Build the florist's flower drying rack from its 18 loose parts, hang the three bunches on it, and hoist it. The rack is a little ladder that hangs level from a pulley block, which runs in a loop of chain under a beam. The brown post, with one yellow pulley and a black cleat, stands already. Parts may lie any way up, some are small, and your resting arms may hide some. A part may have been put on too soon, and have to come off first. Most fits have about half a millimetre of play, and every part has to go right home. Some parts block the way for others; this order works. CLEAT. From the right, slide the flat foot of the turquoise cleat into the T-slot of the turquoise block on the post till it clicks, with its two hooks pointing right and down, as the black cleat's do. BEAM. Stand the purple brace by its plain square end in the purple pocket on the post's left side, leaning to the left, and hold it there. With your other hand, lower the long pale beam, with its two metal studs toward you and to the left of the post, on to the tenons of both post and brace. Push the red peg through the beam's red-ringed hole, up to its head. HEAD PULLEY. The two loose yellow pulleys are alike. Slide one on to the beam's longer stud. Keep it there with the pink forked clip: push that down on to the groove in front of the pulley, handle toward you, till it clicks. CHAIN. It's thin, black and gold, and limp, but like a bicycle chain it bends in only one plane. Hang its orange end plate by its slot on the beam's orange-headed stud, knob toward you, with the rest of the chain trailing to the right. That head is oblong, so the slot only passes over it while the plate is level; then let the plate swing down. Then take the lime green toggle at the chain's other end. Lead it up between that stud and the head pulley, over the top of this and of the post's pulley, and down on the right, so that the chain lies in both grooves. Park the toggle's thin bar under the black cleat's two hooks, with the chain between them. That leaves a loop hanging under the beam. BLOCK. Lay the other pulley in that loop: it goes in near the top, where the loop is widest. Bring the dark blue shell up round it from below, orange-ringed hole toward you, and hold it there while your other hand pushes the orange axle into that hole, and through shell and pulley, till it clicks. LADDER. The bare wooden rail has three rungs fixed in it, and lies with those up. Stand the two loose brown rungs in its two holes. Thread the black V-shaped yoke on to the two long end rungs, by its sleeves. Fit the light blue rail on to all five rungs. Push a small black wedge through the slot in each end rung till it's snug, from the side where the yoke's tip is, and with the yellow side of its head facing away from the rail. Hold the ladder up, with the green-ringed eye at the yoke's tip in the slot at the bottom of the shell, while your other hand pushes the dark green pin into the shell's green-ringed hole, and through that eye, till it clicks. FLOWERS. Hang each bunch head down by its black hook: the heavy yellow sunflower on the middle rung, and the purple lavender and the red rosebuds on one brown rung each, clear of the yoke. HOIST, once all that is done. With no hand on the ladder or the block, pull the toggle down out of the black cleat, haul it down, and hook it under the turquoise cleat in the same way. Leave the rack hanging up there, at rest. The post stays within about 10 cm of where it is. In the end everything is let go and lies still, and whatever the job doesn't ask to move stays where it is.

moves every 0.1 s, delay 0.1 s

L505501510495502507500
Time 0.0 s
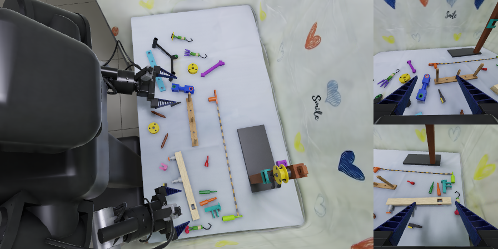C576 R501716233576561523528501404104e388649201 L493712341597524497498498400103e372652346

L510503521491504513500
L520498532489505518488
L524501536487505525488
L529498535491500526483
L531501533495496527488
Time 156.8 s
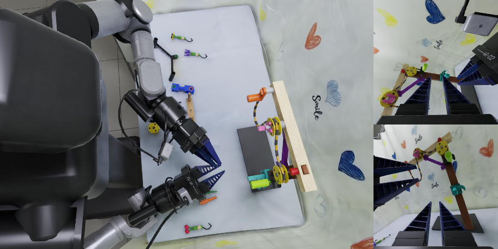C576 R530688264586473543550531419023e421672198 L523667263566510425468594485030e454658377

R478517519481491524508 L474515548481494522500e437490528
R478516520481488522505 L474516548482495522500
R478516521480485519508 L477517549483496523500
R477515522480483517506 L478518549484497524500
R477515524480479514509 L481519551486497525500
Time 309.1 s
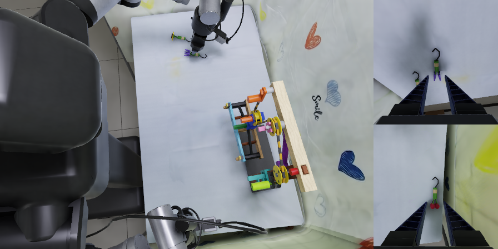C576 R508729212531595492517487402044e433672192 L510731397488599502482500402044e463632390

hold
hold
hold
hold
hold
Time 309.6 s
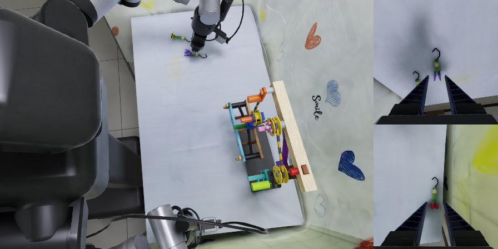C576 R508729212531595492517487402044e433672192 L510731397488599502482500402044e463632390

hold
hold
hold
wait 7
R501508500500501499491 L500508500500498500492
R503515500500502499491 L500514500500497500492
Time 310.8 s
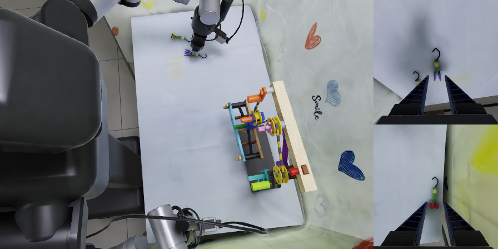C576 R508730212531595492517486402042e433672192 L510731398488599502483500401043e463633389

R501515500501503500495 L498515499500497501495
R501512500 L498512500
R501510500 L499510501
R501508500 L499508501501499500500
R501505500 L499506500
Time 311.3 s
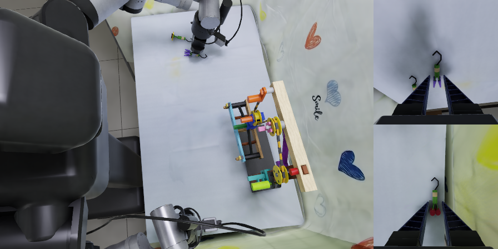C576 R509736212531595492514487402036e432673194 L510737398488599502486500401037e464636387

R501504500 L499506499
R502505501e501498496 L499506499
R501505501e501498496 L499506500
R501504500 L499506500
R501504500 L499505500
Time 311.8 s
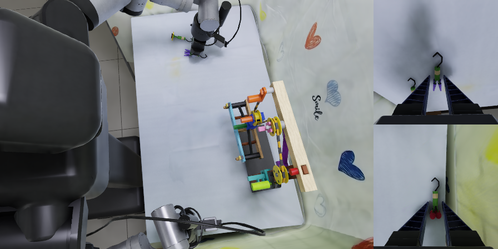C576 R510739212531595492514487402036e433672193 L509740398488599502487500401037e465638386

R501502499 L499503500
hold
R501500500500500499464 L500501499500500500464
R501500500500500499464 L500501500500500500464
R500500500500500499480 L499501500500500501479
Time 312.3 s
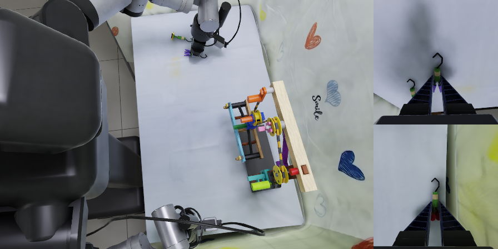C576 R510739211531595492514487402016e433672193 L509740398488599502487500401017e465638386

R500500501500500500488 L500501499500500500489
R500500501500500500488 L500500499500500500489
R501500501500500500488 L500500499499500500489
L500501500
L500501500
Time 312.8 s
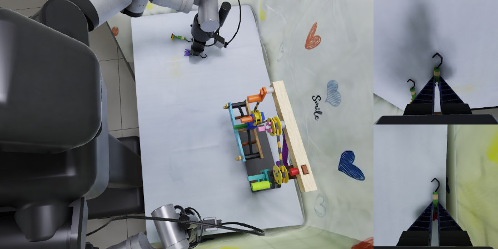C576 R510739212532595492514487402012e432672193 L509740398488599502487500401012e465638386

L500500499
L500500499
R500492500 L500492499
R500485500 L499483500
R506479502499501496490 L506476489503500494490
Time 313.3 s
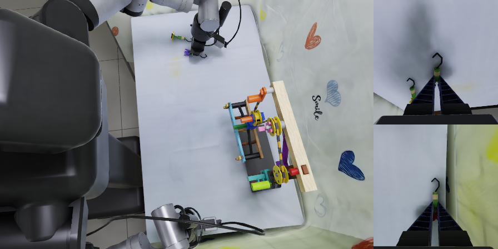C576 R509738212531595492514487402012e433672193 L509739397487599501487500401012e464637387

R509477504498502494490 L513473476505500488490
R515481511497502489490 L517478458504502480490
R522485515495503485490 L520483450505500474490
R519490519496503484490 L518489442502500472490
R519490520496502484490 L517492441500500470490
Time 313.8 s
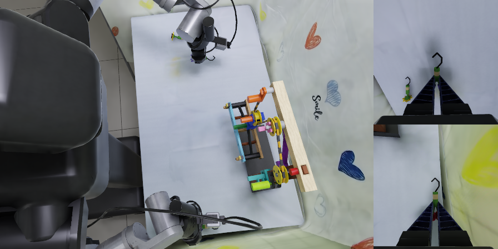C576 R517728215548586483505478403012e432674197 L518728382522597512495513401012e453629396

R516492520497502484490 L513496446498498471490
R509497513499501491490 L506499462497499483490
R507499512498500492490e499501502 L506500465497498484490
R507497506498501493490e502500498 L511496479499497485490
R507498512499499491490 L507502463497498483490
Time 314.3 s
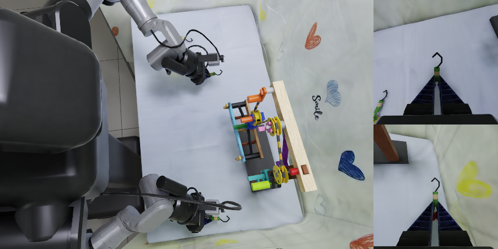C576 R525724222565572477495473404012e429676202 L526726361560579512505512401012e446640394

R514494513498500485490 L520498458498495473490
R512497520499499485490 L517504445495496473490
R511497519499498484490 L518506451497495475490e494552453
R510498518500497484490e499500499 L520506454498496478490e504542450
R509500518501496485490e503500496 L523505453499499480490
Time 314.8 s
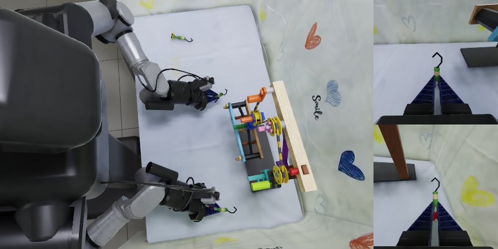C576 R532721230583550476488474404012e427676205 L536725336589544514515501401012e441664376

R511497517501494484490 L527500456501501483490
R510498517502493485490 L529498456502503486490
R509498514503492487490 L532492457503505488490
R510497513504491487490 L532491458504507491490
R510496512505490487490 L524491473503505495490
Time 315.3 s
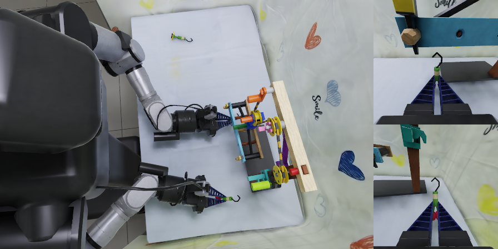C576 R538718239596524488492483402012e428676203 L551723311598517508509498400012e449675352

R510497511505489488490 L515493485503503498490
R511495509505489489490 L508496493
R511494509505488490490 L505497495500501499490
R508496506504491493490 L503499499e508496501
R505499502502495497490 L502498500e508496502
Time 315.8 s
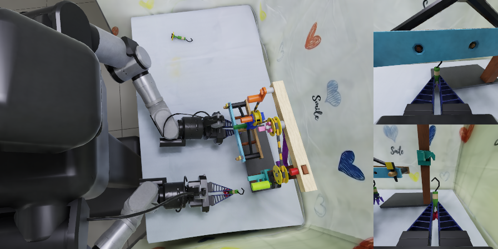C576 R543714244600503509509495401012e436674196 L556721304599514504504500400012e454675347

R503499502501497498490 L502498502
R502499501 L501499502
L501499502
L501499502
L501499502
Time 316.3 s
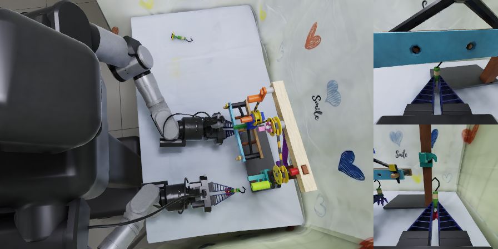C576 R544714245599500513513497401012e438674195 L557720303599513504504500400012e456674347

L501499502
hold
hold
hold
hold
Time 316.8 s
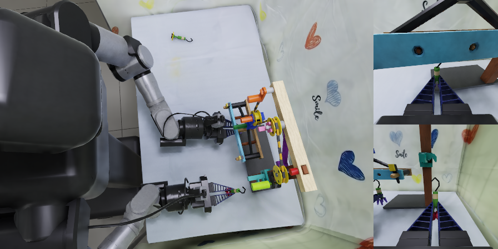C576 R544714245599500513513496401012e438674194 L557720304599513504504500400012e456674347

hold
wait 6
L497494501
L495488501
L496484500
L498481499
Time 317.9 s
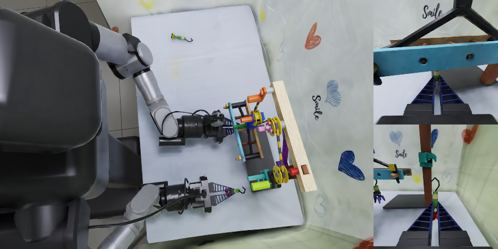C576 R544714245599500513513496401012e438674194 L556717304599513504504501400012e456673350

L499480500
L499481501
L498490506
L497498509
L497502509
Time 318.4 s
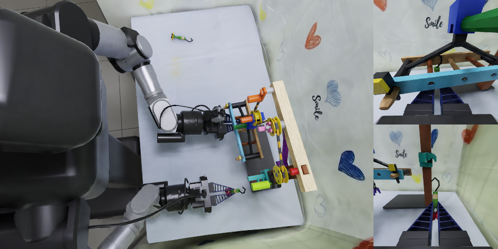C576 R544714245599500513513496401012e438674194 L556709306599513504504501400012e455672355

L498502505
L498503505
L498504504
L499505502
L499507500
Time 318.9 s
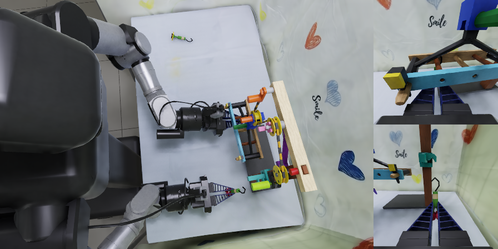C576 R544714245599500513513496401012e438674194 L555709309599513504504500400012e454672357

L498507499
L498505498
L499503498
L499502498
L499501498
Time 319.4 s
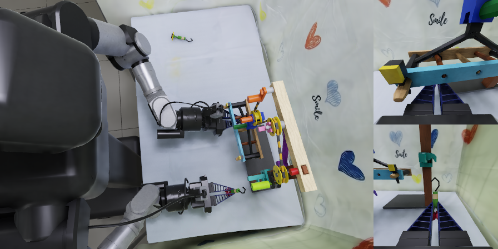C576 R544714245599500513513496401012e438674194 L555711310599513504504501400012e454672357

L499501498
L499501498
L499501498
hold
hold
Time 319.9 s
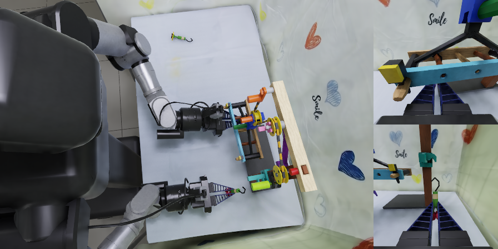C576 R544714245599500513513496401012e438674194 L555711309599513504504500400012e454672357

hold
L500500500500500500522
L500500500500500500522
L500500500500500500516
hold
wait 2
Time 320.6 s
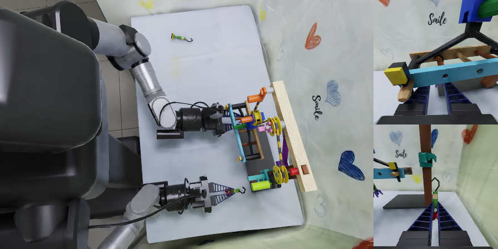C576 R544714245599500513513496401012e438674194 L555711309599513504504500400033e454672357

hold
hold
hold
L491501500
L483501499
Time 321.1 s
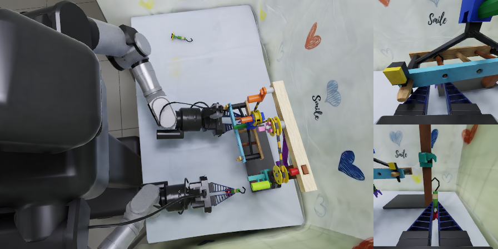C576 R544714245599500513513496401012e438674194 L554711309599513504504500400033e453672357

L475504502501500502500
L472504505501500503500
L474508516501499510500
L479511525501498515500
L484506530500497516500
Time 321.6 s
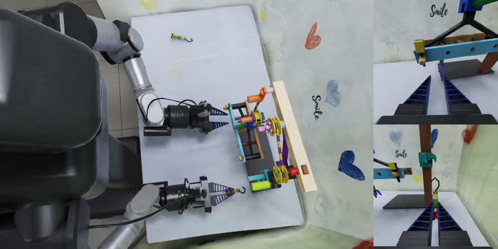C576 R544714245599500513513496401012e438674194 L542715312598521505504503400033e447672362

L485504531501497517500
L487501532500497516500
L487501531500498516500
L494498519500499509500
L495497519500499508500
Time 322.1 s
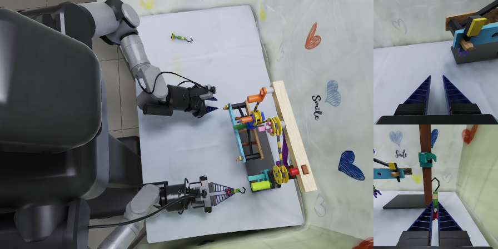C576 R544714245599500513513496401012e438674194 L533719329585552510508506401033e446662378

L488503527500498514500
L494497523501498509500
L495497521500500509505e507477517
L489501528499500514505e507469522
L496496525501499509500
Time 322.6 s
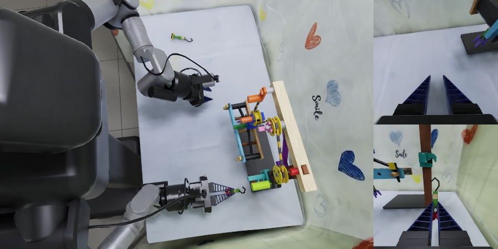C576 R544714245599500513513496401012e438674194 L527722341570570511508508401036e447652386

L495497522500499509500
L489500529499500513500
L494497527500500509500
L494498527500499509500
L490501530499500513500
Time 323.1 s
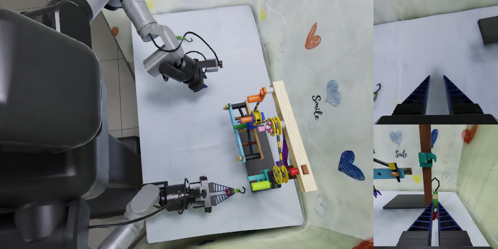C576 R544714245599500513513496401012e438674194 L522722354554583511507508401037e448639394

L494498531500500510500
L494499530499500509500
L490501532498500511500
L491500535499499510500
L491500534499500510505
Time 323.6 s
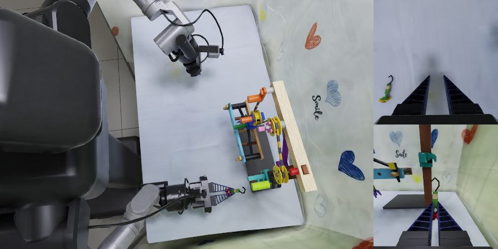C576 R544714245599500513513496401012e438674194 L516724369535593508504506400037e447627398

L489502534499501511505
L489502536499501510500
L494501522500500506500
L494501523500500505500
L488503526498503508500
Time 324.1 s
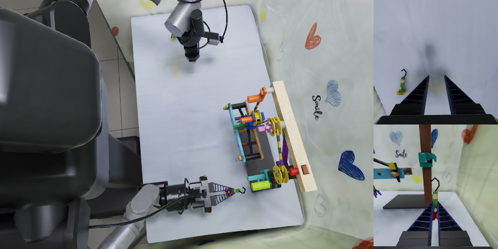C576 R544714245599500513513496401012e438674194 L510725384518598505501505400041e447623399

L487503537499501510500
L493501523499500506500
L494502521499501505500
L489504526498503507500
L488504535498502508500
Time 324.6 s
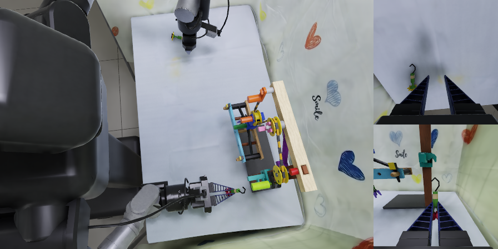C576 R544714245599500513513496401012e438674194 L504727397504600501495501400041e448623399

L495501521499501505500
L496501518499500503500
L493502519498503504500
L492502523499502505500
L496501517499502504500
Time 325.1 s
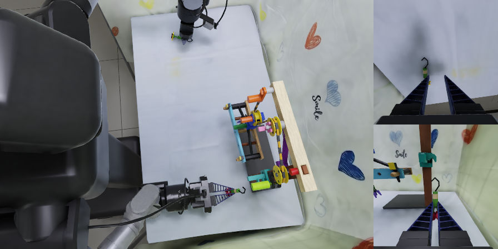C576 R544714245599500513513496401012e438674194 L499729409494600499490498400041e450627397

L497501513499501502500
L498500509499500501500
L498500507499500501500
L500500506499501501500
L499500505
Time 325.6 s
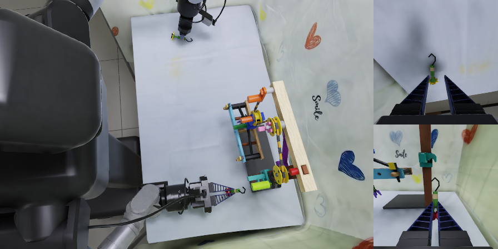C576 R544714245599500513513496401012e438674194 L497730415490599498488496401041e453629396

L500500505499501501500
L499500504e507500497
L500499504
L499499506500501501500
L500499504
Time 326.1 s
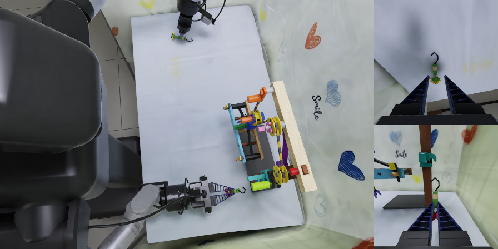C576 R544714245599500513513496401012e438674194 L496731418488599497486495401041e456630394

hold
hold
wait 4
L499507500500499500496
L499513500500498500500
L498515499
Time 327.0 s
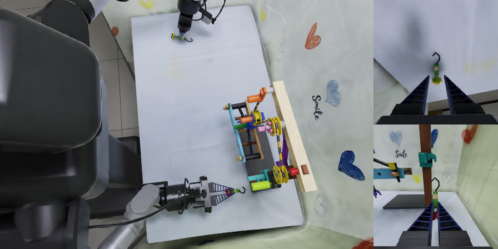C576 R544714245599500513513496401012e438674194 L496732418487599496487495401039e457631393

L498512500501498501500
L498510501
L500507501
L500505501
L500506501
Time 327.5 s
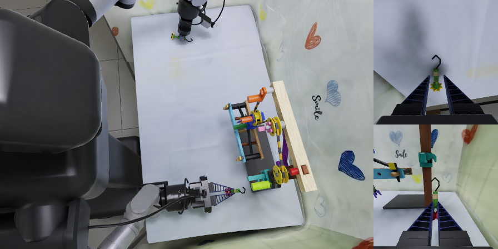C576 R544714245599500513513496401012e438674194 L495738418487599496489495401038e459635391

L500507501
L499507501
L500504501
hold
hold
